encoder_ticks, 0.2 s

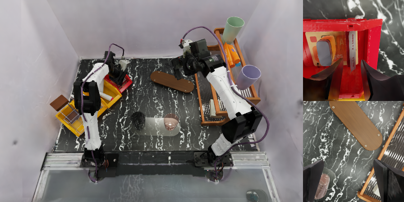R joints 21 94 102 -54 -4 -3, 386 -149 278, 64 30 -71, 43 -90 0, 89. L joints -5 127 106 -47 15 30, 487 231 58, 34 -29 -90, -63 -78 1, 28. Camera -176 2 947, 50 2 -86, 0 -100 -2
2290,3112,3206,1438,2006,2016,89,1990,3498,3251,1518,2213,2393,28

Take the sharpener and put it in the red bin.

2290,3112,3206,1438,2006,2016,89,2000,3440,3308,1421,2210,2376,29
